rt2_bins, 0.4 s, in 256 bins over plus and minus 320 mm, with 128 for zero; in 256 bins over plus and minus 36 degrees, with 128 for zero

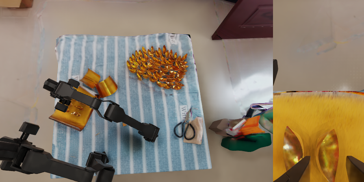R 408 187 74, 21 21 -96, 68 -73 -1, 30. L 233 398 301, 55 53 -64, 69 -72 -1, 86. Camera 13 -69 1062, 24 -12 -96, -44 -90 0

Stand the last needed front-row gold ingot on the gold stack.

0 123 125 136 134 122 127 167 128 128 128 128 128 128 0
